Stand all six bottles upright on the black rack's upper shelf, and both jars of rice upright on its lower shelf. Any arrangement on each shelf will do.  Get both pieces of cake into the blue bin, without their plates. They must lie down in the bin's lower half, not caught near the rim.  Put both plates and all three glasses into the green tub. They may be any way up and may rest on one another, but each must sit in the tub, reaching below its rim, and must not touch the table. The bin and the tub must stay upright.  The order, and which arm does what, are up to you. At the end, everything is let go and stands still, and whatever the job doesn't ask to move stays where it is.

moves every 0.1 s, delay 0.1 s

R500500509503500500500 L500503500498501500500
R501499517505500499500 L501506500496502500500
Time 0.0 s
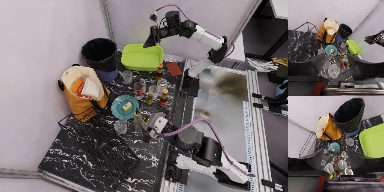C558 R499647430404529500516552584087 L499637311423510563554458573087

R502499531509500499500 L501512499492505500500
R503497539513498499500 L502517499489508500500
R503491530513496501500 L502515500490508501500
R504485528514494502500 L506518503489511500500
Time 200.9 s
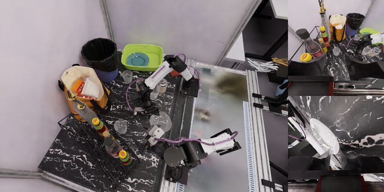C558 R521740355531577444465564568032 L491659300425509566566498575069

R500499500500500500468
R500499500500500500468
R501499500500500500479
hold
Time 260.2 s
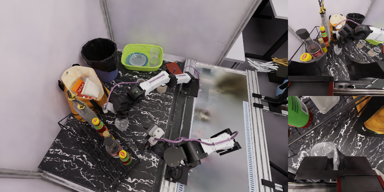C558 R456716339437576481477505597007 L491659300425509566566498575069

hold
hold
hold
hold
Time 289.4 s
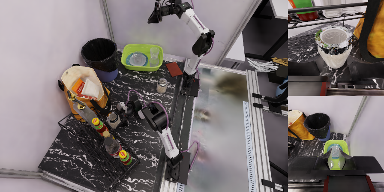C558 R505645490404527510511501599023 L446730339412503453453502588078

hold
L498504500
L497509500
L495509500
L493508499
L492505500
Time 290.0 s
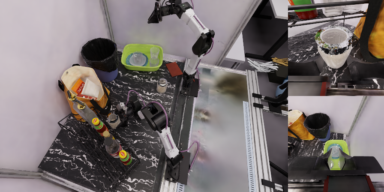C558 R505645490404527510511501599023 L446732338412503452452503588078

L491501501
L490501502
L490503503
L490504503501503499490
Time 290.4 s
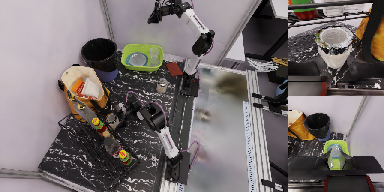C558 R505645490404527510511501599023 L444732337413503450450502587078

L490504504501503499490
L490502504501504499490
L491501505500504499490
L493502505500504499490
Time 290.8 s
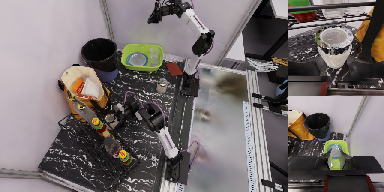C558 R505645490404527510511501599023 L441731336414503449449502586078

L494502506500504499490
L496503506501505500490
L496504506501505499490
L497504505501505499490
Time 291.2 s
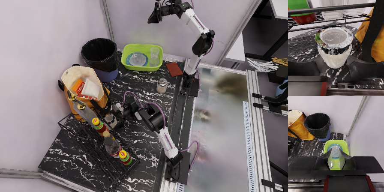C558 R505645490404527510511501599023 L441730337414503449450502586078

L497505505501504499490
L498505504500503499490
L499504502
L499503501
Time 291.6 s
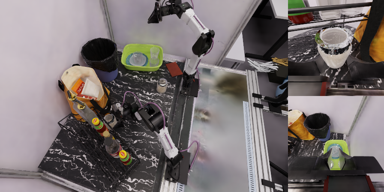C558 R505645490404527510511501599023 L440731338412504452452502588078

hold
hold
hold
hold
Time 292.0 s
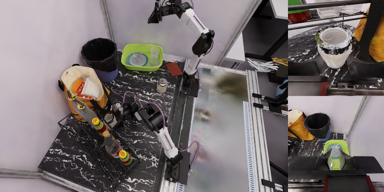C558 R505645490404527510511501599023 L440732338412504453453503588078

L498504499
L496508498
L491507497
L487503497
L484498498
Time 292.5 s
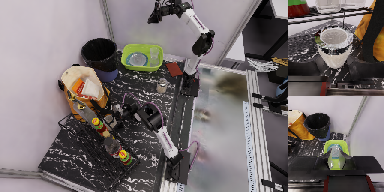C558 R505645490404527510511501599023 L438734337412504452452502588078

L483498498
L483498499
L483499499
L483499499
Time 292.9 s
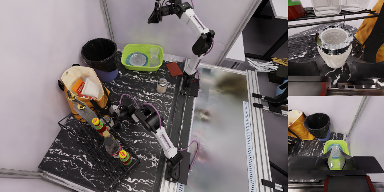C558 R505645490404527510511501599023 L433734335413504451451501587078

L483499499
L483499499
L483499500
L484500500
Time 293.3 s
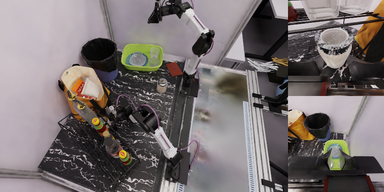C558 R505645490404527510511501599023 L429734334413504451451501587078

L486500500
L488500501
L489501501
L489501501
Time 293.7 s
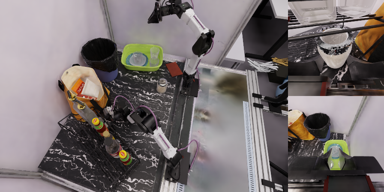C558 R505645490404527510511501599023 L425734333413504451451500587078

L489502501
L491502501
L494502502
L497502502498502499490
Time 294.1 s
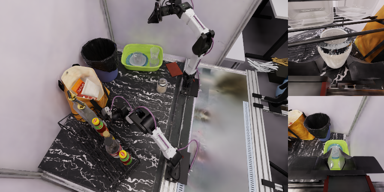C558 R505645490404527510511501599023 L422734332413504451451500587078

L498502503498502499490
L498502502
L499502502
L499502501
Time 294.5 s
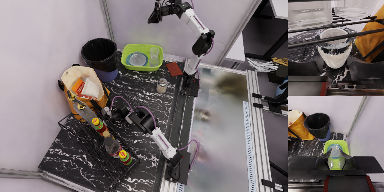C558 R505645490404527510511501599023 L422734333413503451451501587078

L499502501
L500502501
L500502500
L500502500
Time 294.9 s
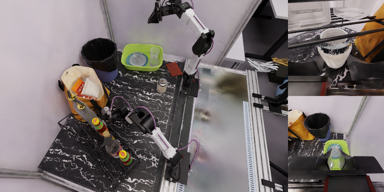C558 R505645490404527510511501599023 L422734333412503452452501588078

L500502500
L501502500
L501502500
L501502500
L501502500500500499514
L501502500500500499509
L501502500500500499509
hold
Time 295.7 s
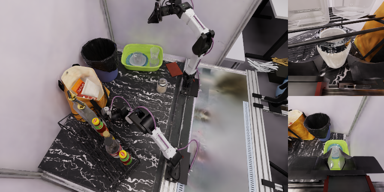C558 R505645490404527510511501599023 L422734333412504452452503588086

hold
hold
hold
L507499503
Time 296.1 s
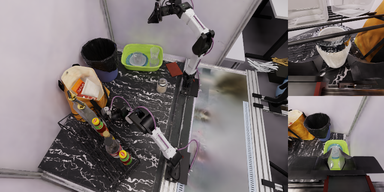C558 R505645490404527510511501599023 L422735333412504452452503588086

L514499507
L525499511
L535499514
L537494515500502499500
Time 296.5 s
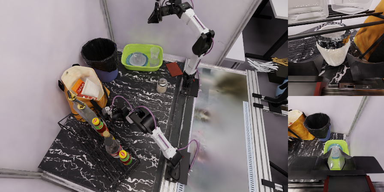C558 R505645490404527510511501599023 L425736335412504453453501588086

L534487513500504499500
L535478514500509498500
L536467518502512499500
L538460523503515500500
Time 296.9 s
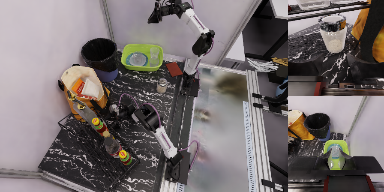C558 R505645490404527510511501599023 L436735339409507460460505591086

L538458527504518501500
L537464525503518500500
L539473523502518500500
L540476522501518500500
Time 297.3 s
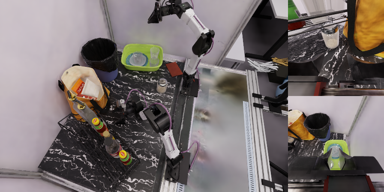C558 R505645490404527510511501599023 L447725347403508476476502597086

L540477521501518500500
L541478521502519501500
L541477520502519501500
L540479518502518502500
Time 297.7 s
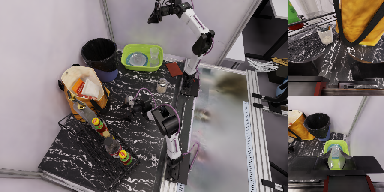C558 R505645490404527510511501599023 L461721354401510497497502600086

L542481519502519502500
L543482519502519502500
L541484517502518502500
L541484517502518503500
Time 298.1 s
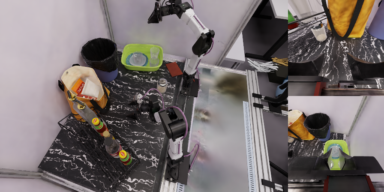C558 R505645490404527510511501599023 L473720359401510513513502599086

L542486516503519503500
L540487515502518503500
L542488516503519503500
L542488517504519503500
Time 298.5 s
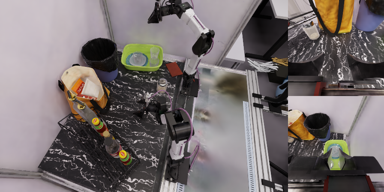C558 R505645490404527510511501599023 L485720364405510531531502595086

L540489515504518503500
L542491515504518503500
L542491516504518503500
L540490515504518503500
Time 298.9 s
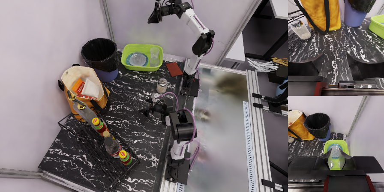C558 R505645490404527510511501599023 L497721368412510547547502588086

L541493516504518502500
L542496516504519502500
L541498515503518502500
L542502517503519502500
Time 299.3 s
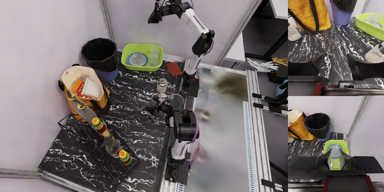C558 R505645490404527510511501599023 L511721374423508564564500577086

L542506518501519502500
L540507518501518502500
L540506520501519502500
L540505524502519502500
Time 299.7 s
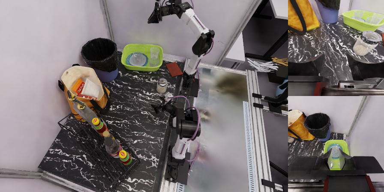C558 R505645490404527510511501599023 L521725378434509574575500567086

L539503525503519502500
L536499531504519502500
L532493533506517501500
L527489532506515501500
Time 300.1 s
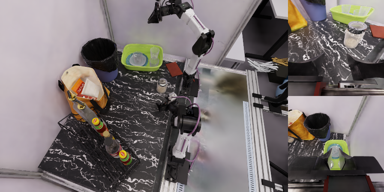C558 R505645490404527510511501599023 L531730385447511584585501553086

L524489528506513501500
L518489519505510502500
L515490516504509502500
L513490515504507502500
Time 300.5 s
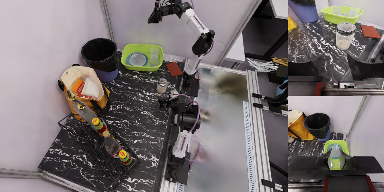C558 R505645490404527510511501599023 L535731390455510589589500546086

L512488517505507502500
L510489516504506502500
L509491514504506502500
L508490513504505502500
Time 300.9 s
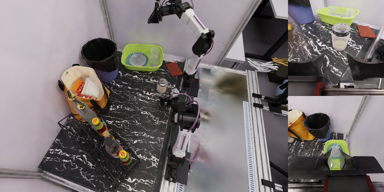C558 R505645490404527510511501599023 L537730394459509591591499541086

L508491514503505503500
L507491512503504503500
L505491509503503503500
L504492505503503503500
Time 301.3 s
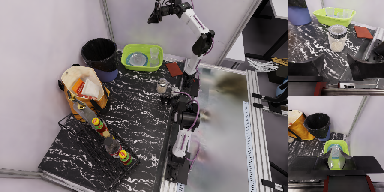C558 R505645490404527510511501599023 L539730397462508592592499538086

L503493504502502502500
L503492504503502502500
L502491504503501502500
L502491504503501502500
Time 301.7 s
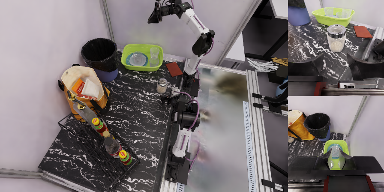C558 R505645490404527510511501599023 L539730397463508593593500537086

L501492503503501501500
L501493502
L500496501
L501498500
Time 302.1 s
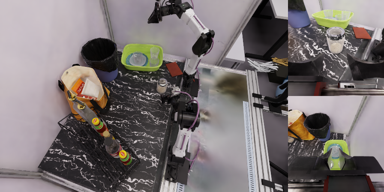C558 R505645490404527510511501599023 L539729398464506593593500536086

hold
hold
hold
hold
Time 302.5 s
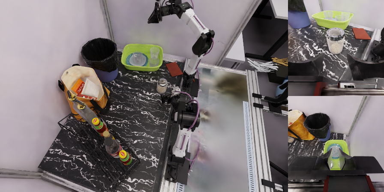C558 R505645490404527510511501599023 L540728398464505593593499536086

L497504507
L495507514
L491513525
L487517529
L487517526
L490517522
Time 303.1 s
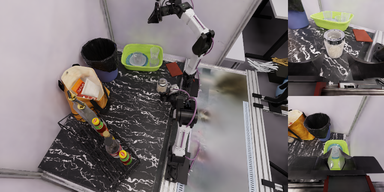C558 R505645490404527510511501599023 L537731406463504593593498537086

L493515518
L494516515497501501500
L493515512496500501500
L493514509496500501500
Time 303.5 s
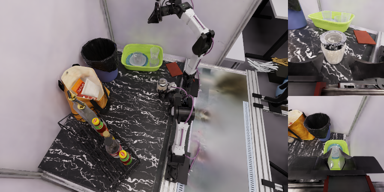C558 R505645490404527510511501599023 L535734412464503593593498536086

L495512505496500501500
L495511505497500500500
L495512505497500500500
L495512507497500500500
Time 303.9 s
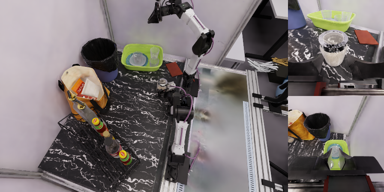C558 R505645490404527510511501599023 L534735414464503593593498536086

L495513507496500500500
L496511505496500500500
L496510503496500500500
L497509500497500500500
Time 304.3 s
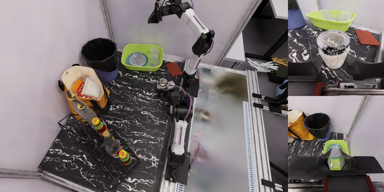C558 R505645490404527510511501599023 L534736416464503593593498536086

L497509500497500500500
L497509499497500500500
L497508499
L498507499
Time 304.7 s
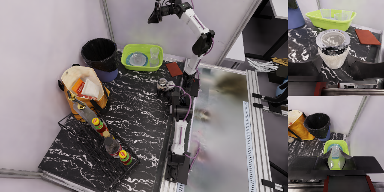C558 R505645490404527510511501599023 L533737416464504593593499536086

L498505500
L499503500
hold
hold
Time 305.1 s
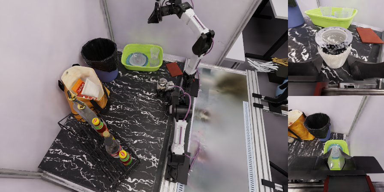C558 R505645490404527510511501599023 L533738416464506593593500536086

hold
hold
L500499500500500500460
L500499500500500500460
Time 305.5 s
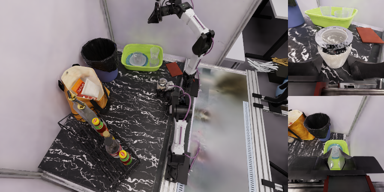C558 R505645490404527510511501599023 L533738416464506593593500536078

L500499500500500500460
L500499500500500500460
L500499500500500500460
L500493500
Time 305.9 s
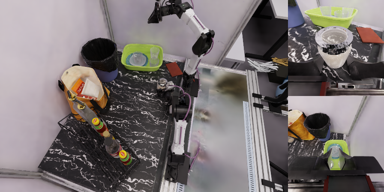C558 R505645490404527510511501599023 L533738416464506593593500536079

L500487500
L500476500
L500464500
L500456499501499500490
L499448499504497500490
L499452500507497500490
